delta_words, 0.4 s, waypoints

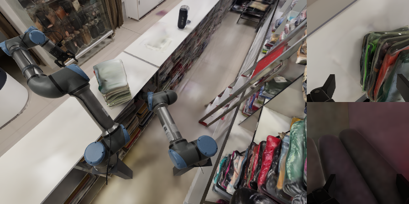R -292 1261 856, -89 40 22, 35 90 -24, 88. L -621 782 830, 50 86 -8, 80 -42 43, 87. Camera 1326, 0 85 53, 100 0 0

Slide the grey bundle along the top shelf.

R left 12 up 1 near 9 tipaway 0 L right 0 tipaway 0 open 1
